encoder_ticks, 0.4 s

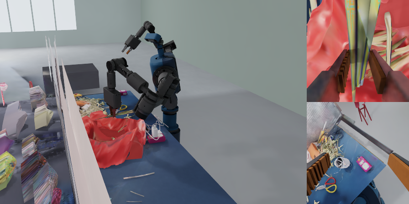R joints 75 5 -116 -76 -110 -113, 359 -498 358, 63 1 -77, -42 -83 -36, 68. L joints -41 21 -110 -112 109 100, 355 425 166, 1 -6 -100, -57 82 -6, 21. Base. Head 30 58. Camera 120 2013 822, 0 -94 -34, -100 0 0
2900,2110,728,1180,796,767,68,1585,2283,797,772,3288,3185,21,0,0,2048,2390,2706

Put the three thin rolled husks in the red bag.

2900,2110,728,1180,796,767,68,1722,2127,776,919,3247,3343,18,0,0,2048,2390,2706
